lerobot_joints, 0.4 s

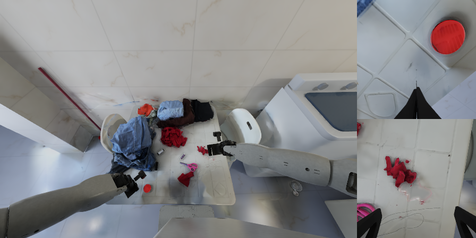R joints -46 -52 90 103 -104 -21 -49, 482 -177 153, 37 6 -93, 14 -99 -1, 89. L joints 23 71 -83 -106 52 46 -6, 264 350 67, 1 0 -100, -74 -67 -1, 0. Torso joints -135. Base. Camera 161 61 930, 59 1 -81, 0 -100 -1
{"right_j1.pos": -46.1, "right_j2.pos": -52.4, "right_j3.pos": 90.0, "right_j4.pos": 103.3, "right_j5.pos": -104.3, "right_j6.pos": -20.9, "right_j7.pos": -48.6, "right_grip.pos": 99, "left_j1.pos": 23.4, "left_j2.pos": 70.6, "left_j3.pos": -82.7, "left_j4.pos": -106.3, "left_j5.pos": 51.9, "left_j6.pos": 45.8, "left_j7.pos": -6.4, "left_grip.pos": 0, "t1.pos": -135.0, "forward.pos": 0.0, "left.pos": 0.0, "turn_left.pos": 0.0}

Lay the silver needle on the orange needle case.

{"right_j1.pos": -46.1, "right_j2.pos": -52.4, "right_j3.pos": 90.0, "right_j4.pos": 103.3, "right_j5.pos": -104.3, "right_j6.pos": -20.9, "right_j7.pos": -48.6, "right_grip.pos": 100, "left_j1.pos": 20.4, "left_j2.pos": 67.0, "left_j3.pos": -78.1, "left_j4.pos": -107.8, "left_j5.pos": 69.5, "left_j6.pos": 47.8, "left_j7.pos": -22.3, "left_grip.pos": 0, "t1.pos": -135.0, "forward.pos": -0.2, "left.pos": 0.3, "turn_left.pos": 0.0}
